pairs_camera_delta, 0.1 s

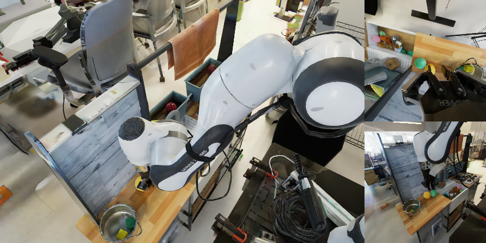R -103 210 863, 6 57 82, -34 78 -52, 37. Camera 933, 0 -67 -74

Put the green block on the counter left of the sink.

position x=-39 y=+26 z=-13 rotation rx=+0.0 ry=-3.0 rz=-5.9 grip=+1
